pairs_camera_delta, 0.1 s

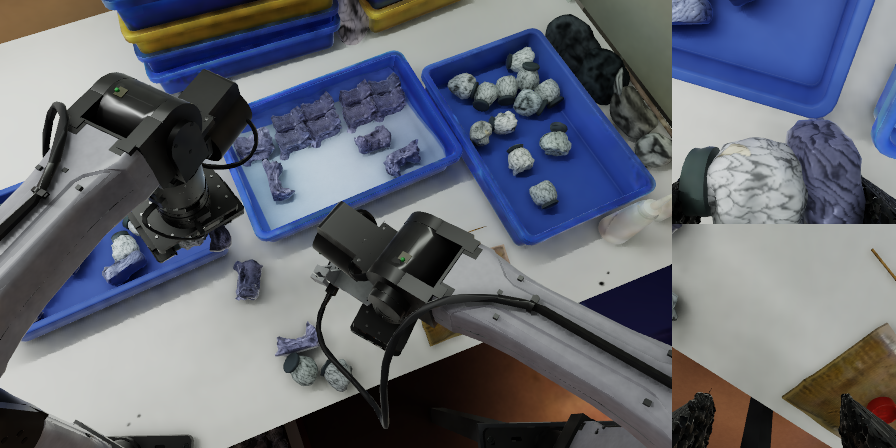R 74 121 590, 2 36 93, 49 -82 30, 64. L -187 11 570, -18 36 92, 78 -52 36, 69. Camera 702, 0 -35 -94

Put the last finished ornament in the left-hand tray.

R: position x=-21 y=+24 z=-20 rotation rx=+1.0 ry=+0.1 rz=+2.3 grip=-1 | L: position x=+0 y=+0 z=+0 rotation rx=+0.0 ry=+0.0 rz=+0.1 grip=-6
